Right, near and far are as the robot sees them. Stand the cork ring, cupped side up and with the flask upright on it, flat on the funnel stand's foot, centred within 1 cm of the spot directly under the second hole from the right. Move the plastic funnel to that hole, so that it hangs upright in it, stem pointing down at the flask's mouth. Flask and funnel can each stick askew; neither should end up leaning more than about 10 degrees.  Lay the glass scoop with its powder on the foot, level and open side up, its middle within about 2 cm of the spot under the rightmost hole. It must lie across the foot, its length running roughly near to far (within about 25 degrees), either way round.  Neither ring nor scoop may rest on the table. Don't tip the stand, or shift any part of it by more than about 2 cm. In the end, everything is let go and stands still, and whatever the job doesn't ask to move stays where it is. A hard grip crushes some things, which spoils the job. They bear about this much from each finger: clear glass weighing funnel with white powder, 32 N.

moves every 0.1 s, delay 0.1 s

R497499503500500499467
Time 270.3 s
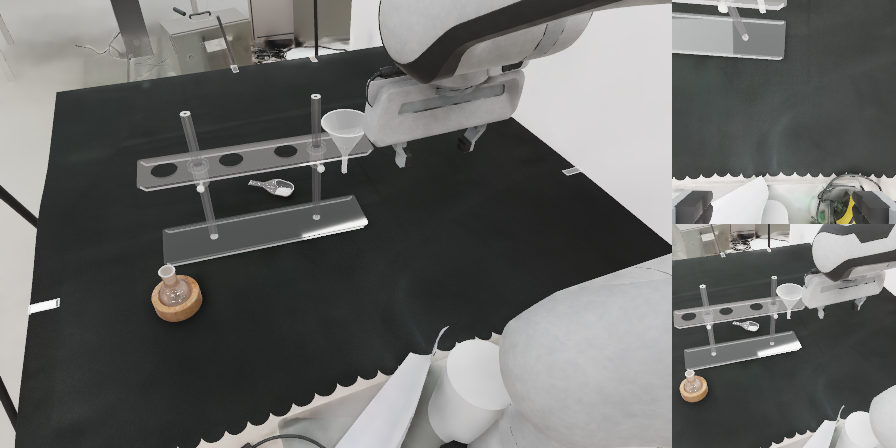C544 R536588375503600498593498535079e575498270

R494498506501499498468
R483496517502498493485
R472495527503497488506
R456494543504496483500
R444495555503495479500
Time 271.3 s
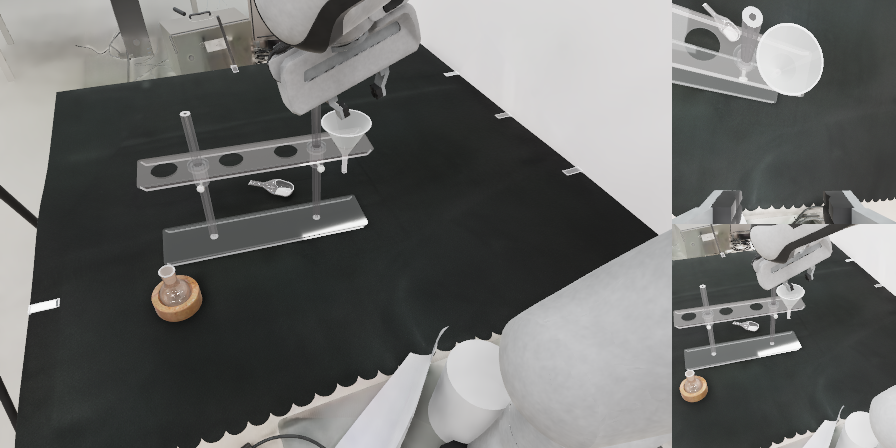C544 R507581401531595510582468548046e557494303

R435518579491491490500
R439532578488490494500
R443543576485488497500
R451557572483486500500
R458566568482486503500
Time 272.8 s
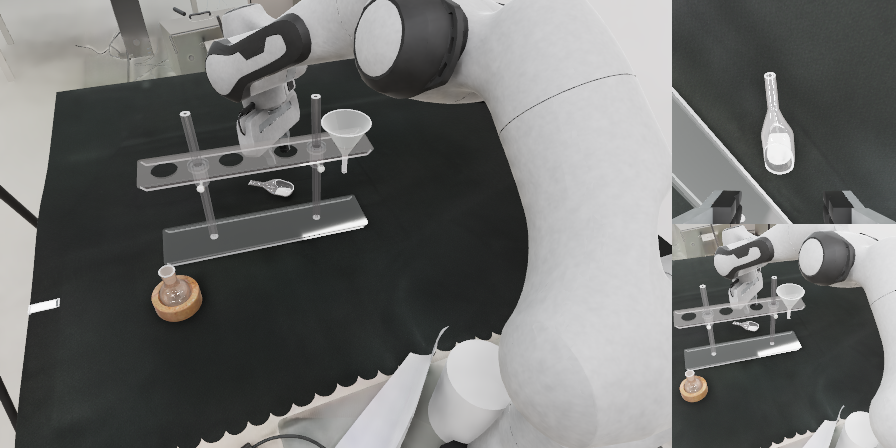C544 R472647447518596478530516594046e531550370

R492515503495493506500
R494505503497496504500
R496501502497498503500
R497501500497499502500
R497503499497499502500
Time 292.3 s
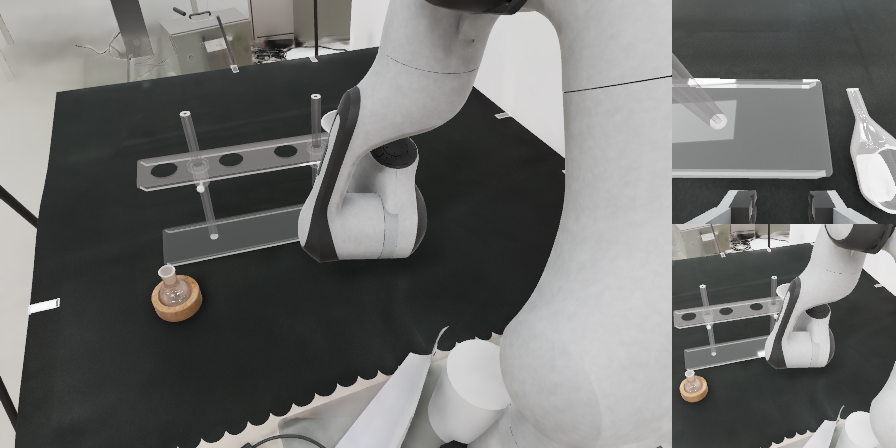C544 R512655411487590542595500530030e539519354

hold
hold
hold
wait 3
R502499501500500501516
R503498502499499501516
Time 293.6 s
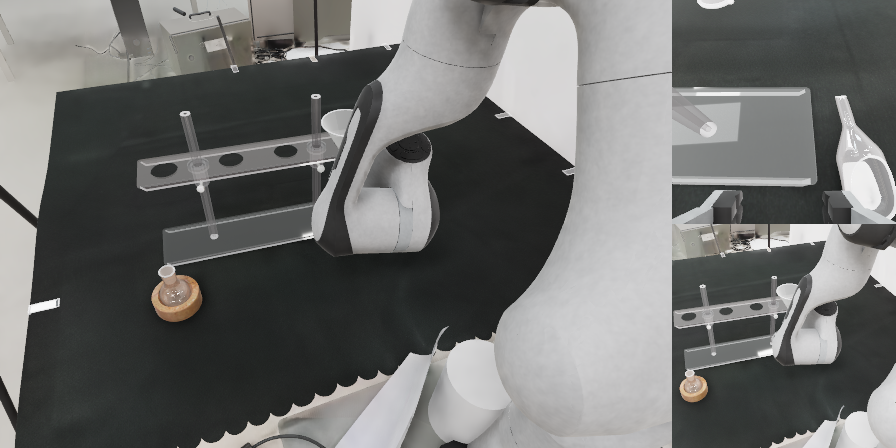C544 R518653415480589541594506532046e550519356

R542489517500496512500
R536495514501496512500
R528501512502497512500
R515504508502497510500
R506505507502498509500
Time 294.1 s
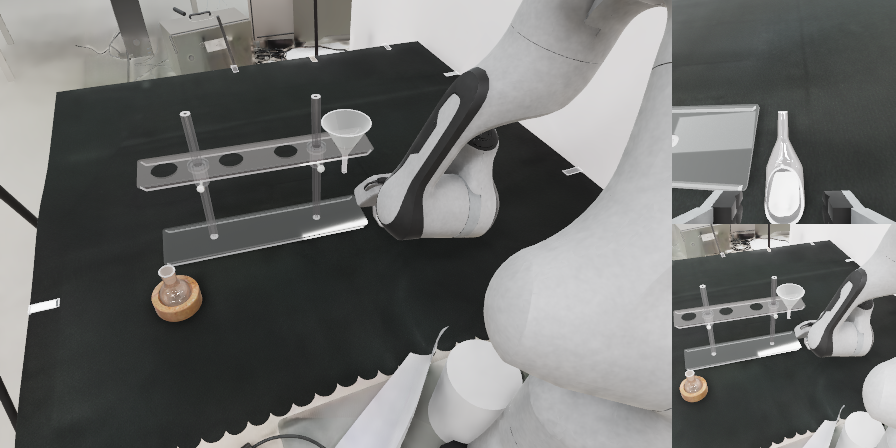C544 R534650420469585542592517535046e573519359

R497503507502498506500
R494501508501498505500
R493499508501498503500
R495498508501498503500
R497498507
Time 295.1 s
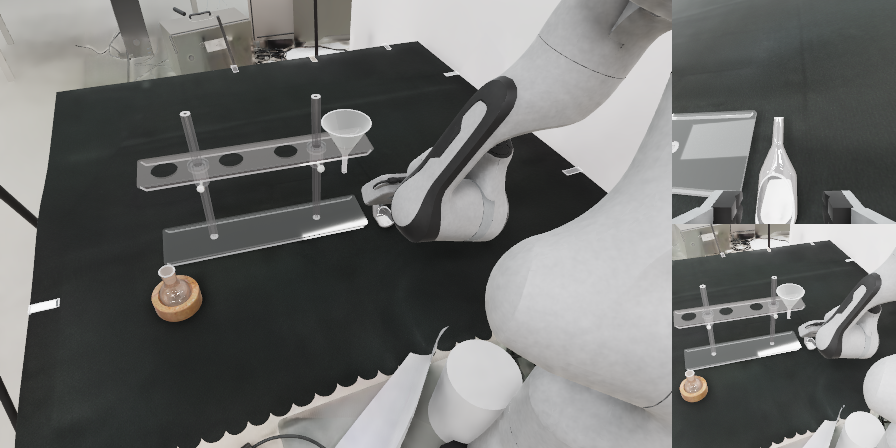C544 R533651422463582543591521537046e582523361

hold
hold
hold
hold
hold
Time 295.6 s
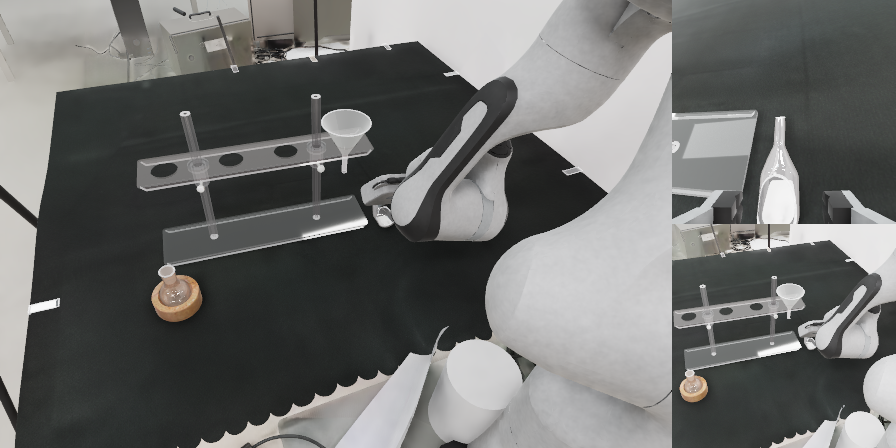C544 R533651422463583542590522537046e582524361

hold
R499503500
R497506502
R493515504
R489523507
R488528509
R488530510
R492525509
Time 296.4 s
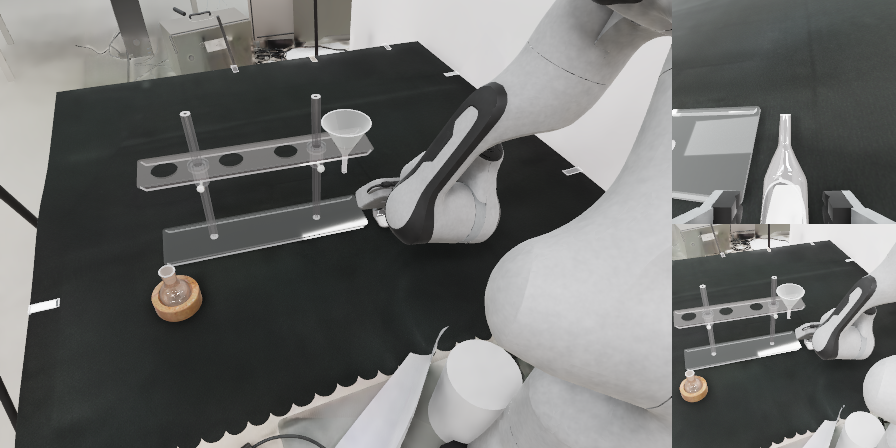C544 R529656423462583540590523538046e580527364

R495519508502502499500
R499512506503502498500
R501507505503502498500
R502504503503501498500
R502503503503501499500
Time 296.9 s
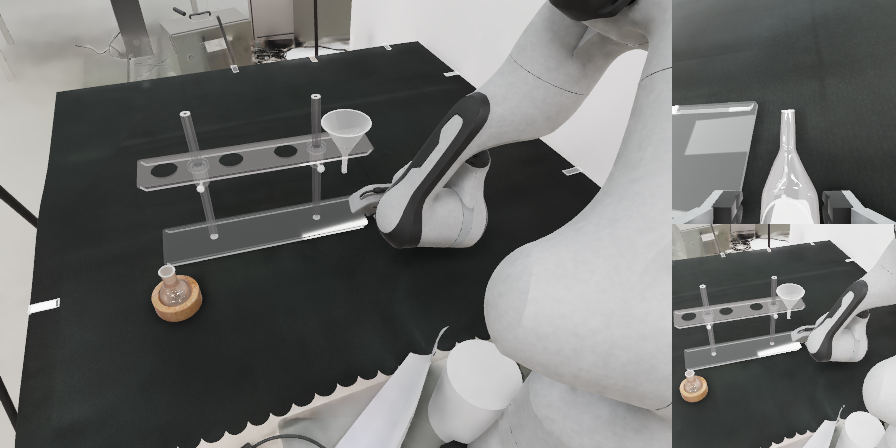C544 R527660424462584540590523537046e578531367

R503503502503501499500
R503503502503501499500
R502504501503501499500
R501503500
R500502500
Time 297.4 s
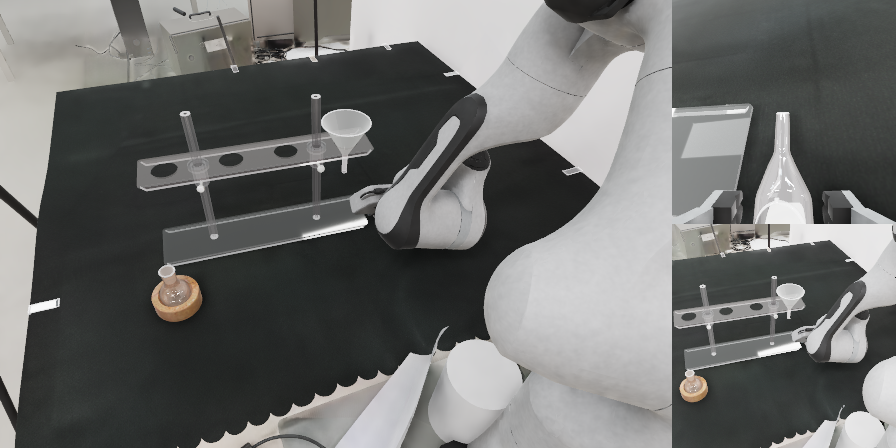C544 R528661425463583542591522536046e577532368

hold
hold
hold
hold
hold
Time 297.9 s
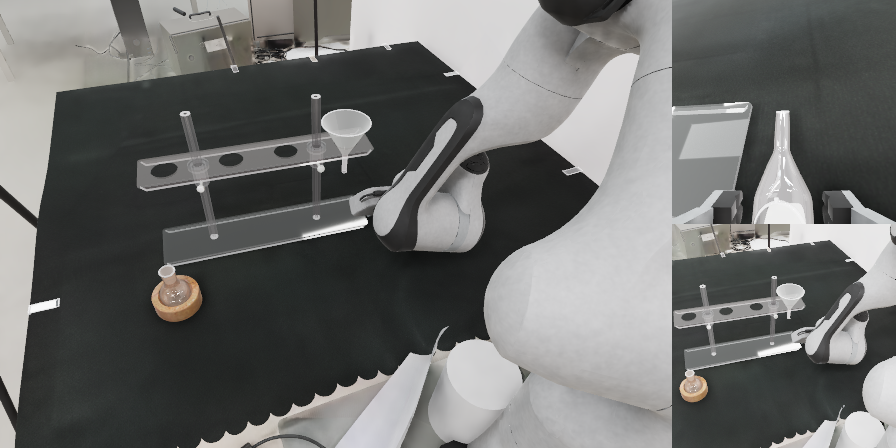C544 R528661425463583543591521537046e577533368

hold
hold
R500500499500500500487
R500500499500500500487
hold
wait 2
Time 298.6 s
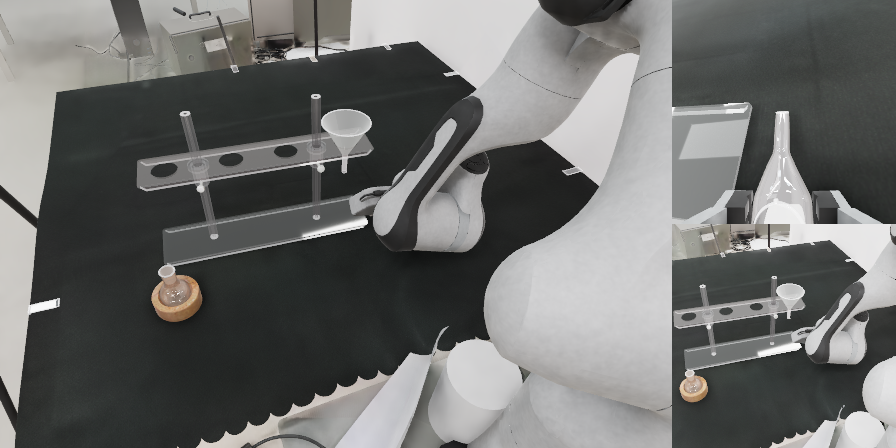C544 R528661425464583543591521537034e576532368

hold
R501497500
R503494501
R502484499500499500500
R501474497
R485472486499496500500
R469473473498494499500
R460480466498494499500
R458487464497495499500
R467490471498497499500
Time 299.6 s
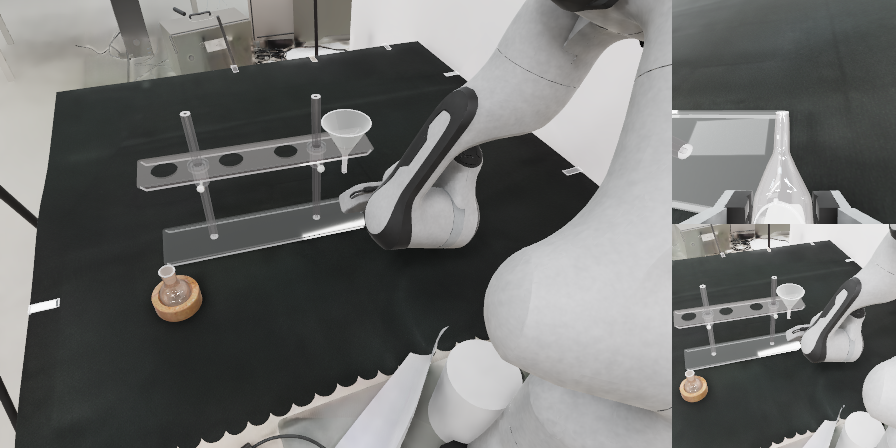C544 R519655420461582541588520542034e572528366

R479491479
R491492488
R499492493e501492494
R503493496e504493495
R502493496
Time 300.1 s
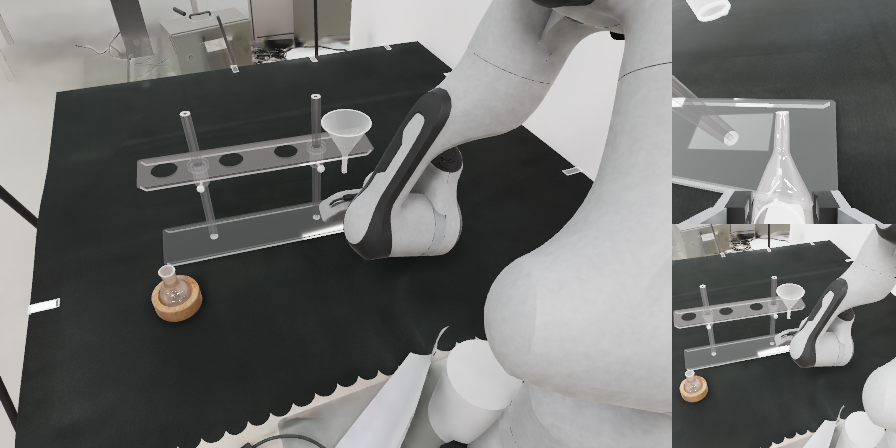C544 R513655416461583540588520543034e566526365

R502493496
R502493496
R501494496
R501495497
R500497498
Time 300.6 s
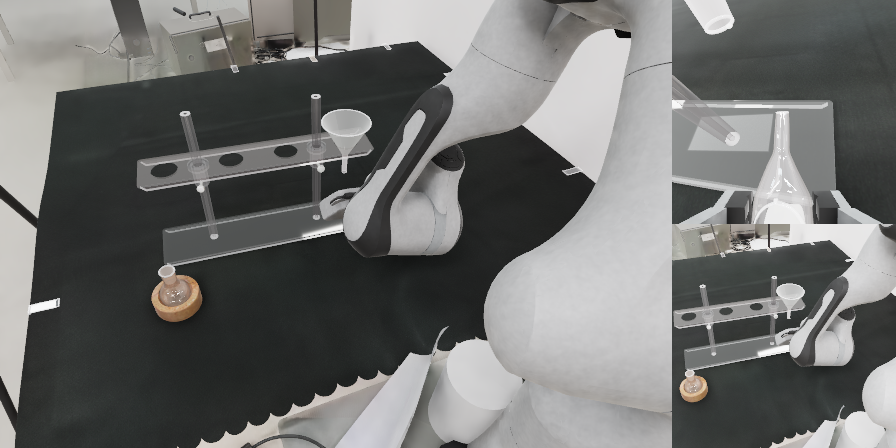C544 R513653415461583540588521543034e567525364

hold
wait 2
R500502501
R500502501
R500502501
R500502501
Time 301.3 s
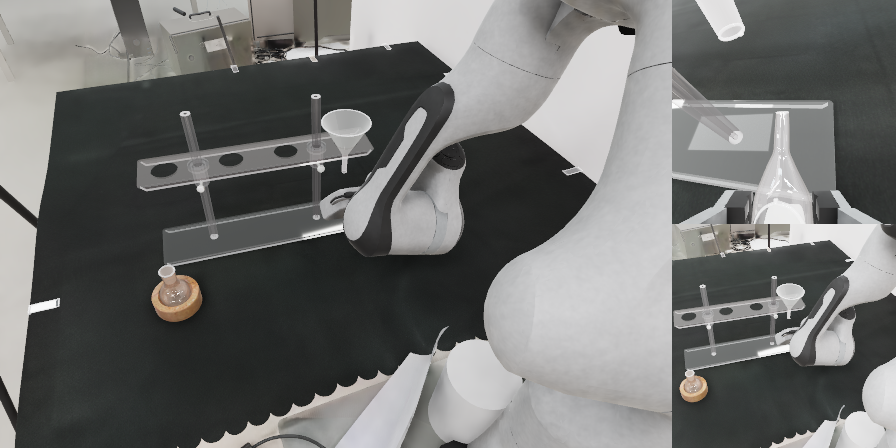C544 R513653414461583540588521543034e567524364

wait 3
R499501504
R497502507
R493504514
R490506520
R487510524
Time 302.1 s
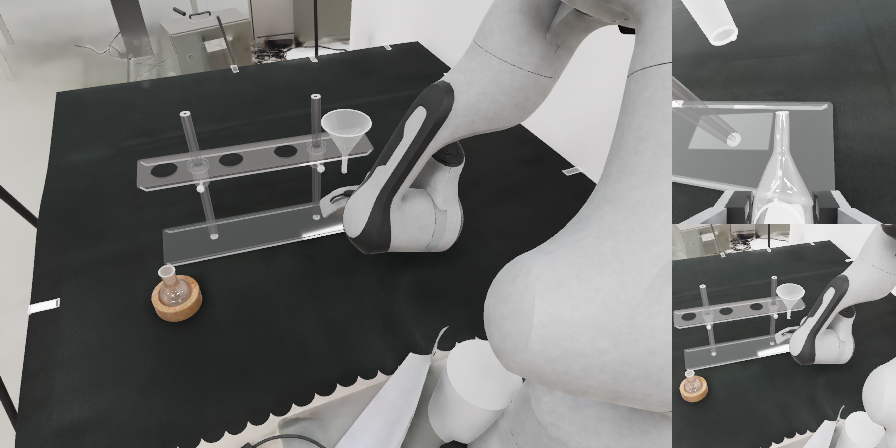C544 R513653416462583540588520543034e567525364

R485514524500499501500
R487518518
R491521512
R494520506
R496517504
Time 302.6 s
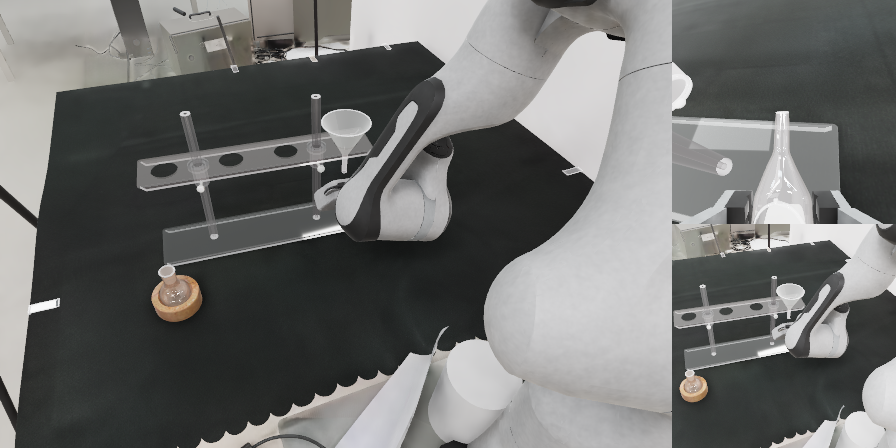C544 R510656422461583539588521543034e567528366

R496513503
R496509503
R496507503
R497506503
R497506503
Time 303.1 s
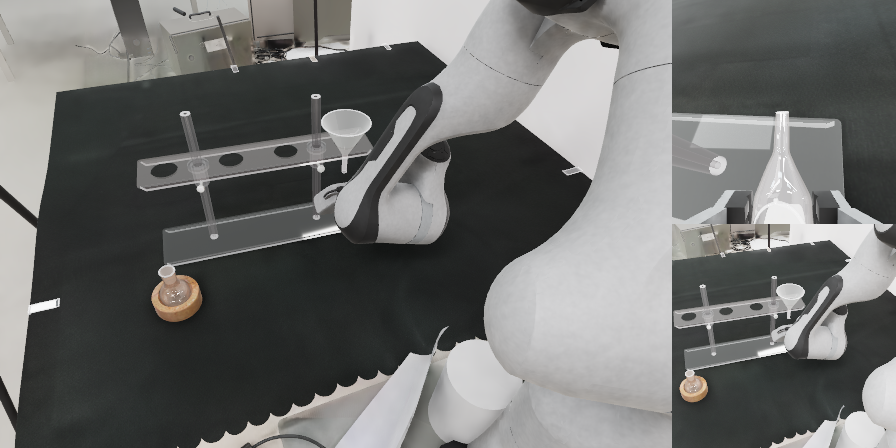C544 R510657422461584538588521543034e566530368

R497506502
R498504502
R499502501
hold
hold
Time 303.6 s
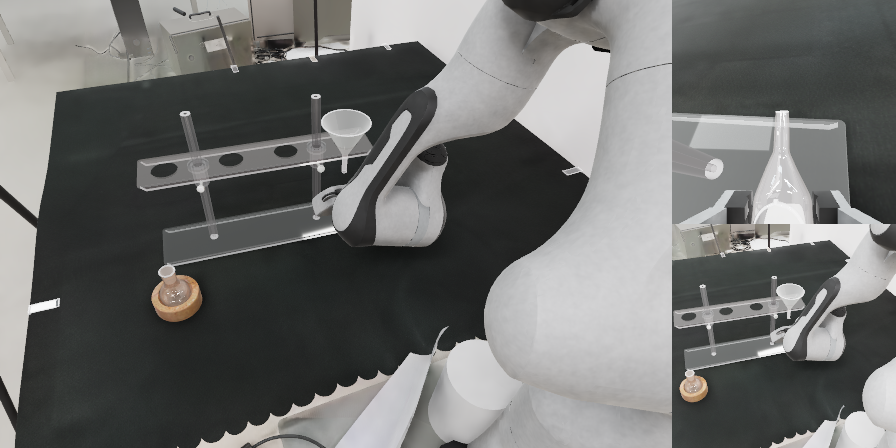C544 R509659423461583539588521544034e565531368

hold
hold
hold
R500500500500500500513
R500500500500500500513
R500500500500500500509
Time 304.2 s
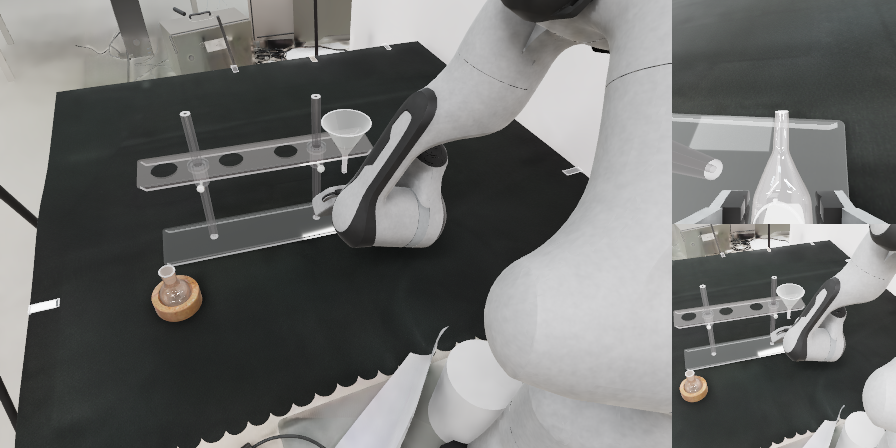C544 R509659423461583539588521543046e565531369

hold
R499498500
R499498500
R501496497
R503494495
R508487488
R513480481
R510471468498496499500
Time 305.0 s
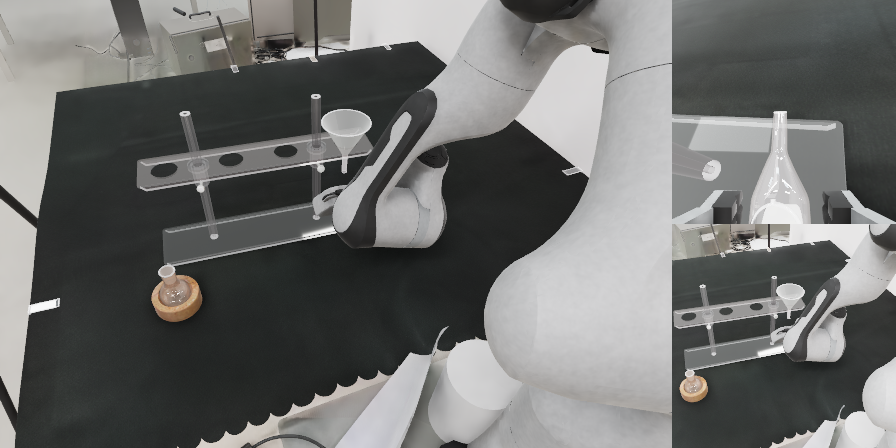C544 R510659422461583540588521543046e566530367

R506462458497493498500
R487460447494486495500
R471463439492480492500
R455471434492475490500
R447477432493473489500
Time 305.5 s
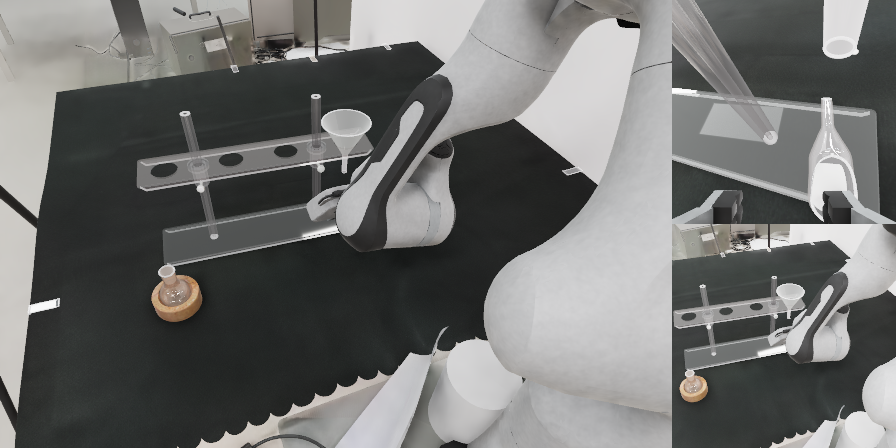C544 R502649408457585530579520557046e564521361

R443483432496471490533
R441488433499469491533
R442489435503468493520
R443490437506468495500
R445489439509468498500
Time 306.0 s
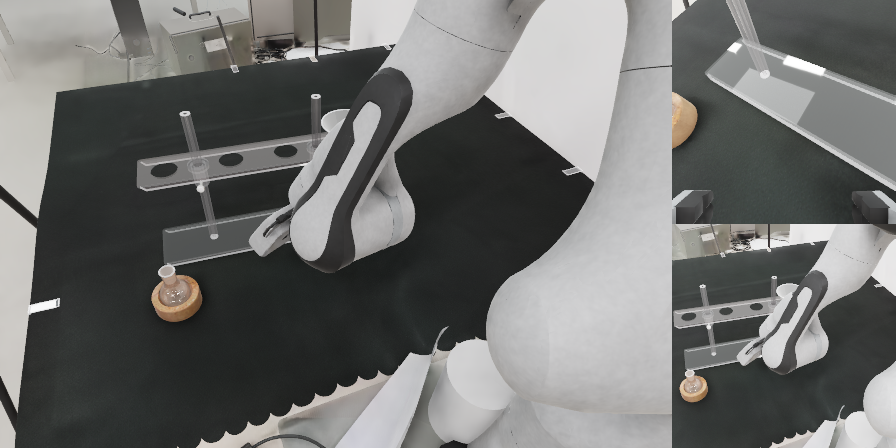C544 R475644384454588513554516583079e550514352

R446487441512468500500
R454485451513472502500
R462485460513476503500
R476488474511483503500
R488492486508488502500
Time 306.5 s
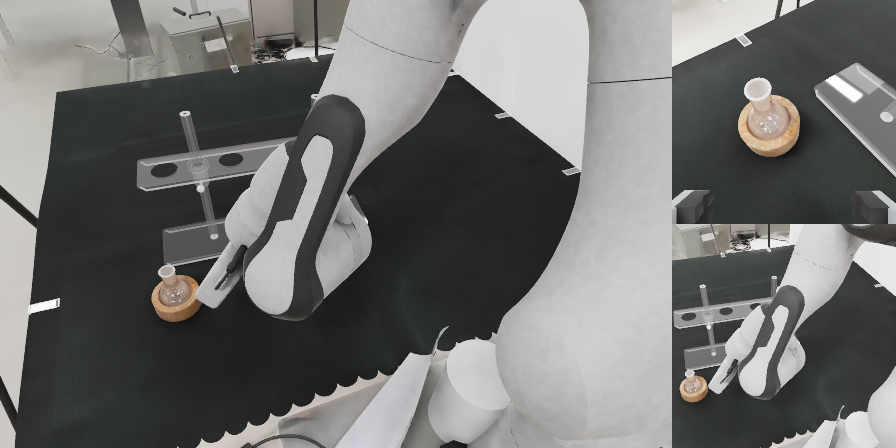C544 R455640364447584508522505597079e538514347

R498495496506493500500
R503497501504496499500
R505498503502498499500
R505497502
R504497501
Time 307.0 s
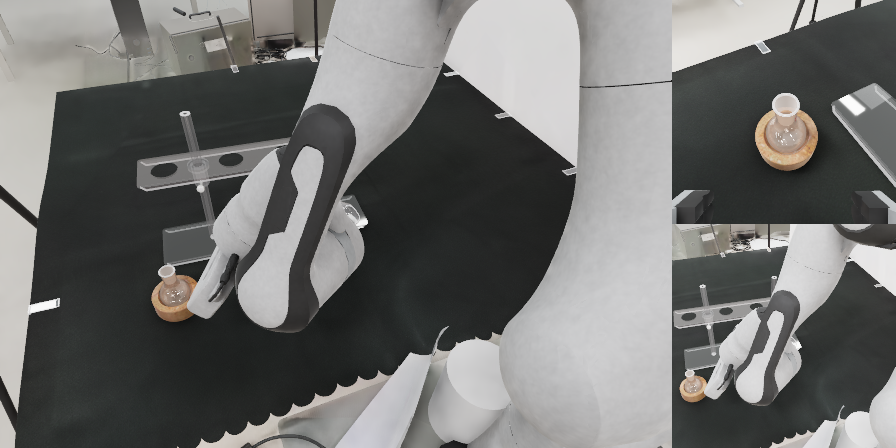C544 R453640363445583508517501599079e535514346

R504497501
R504498501
R505499500
R505500499
R504501498
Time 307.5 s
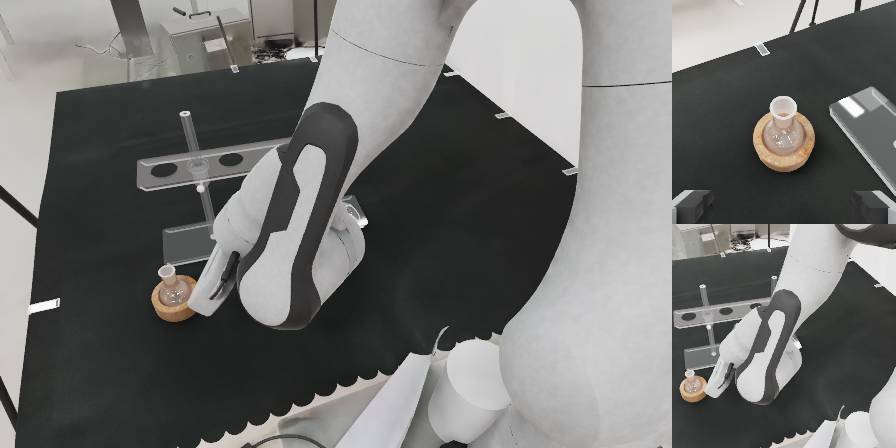C544 R453639364445583509516500599079e536513345

R503501498
R502500498
hold
hold
hold
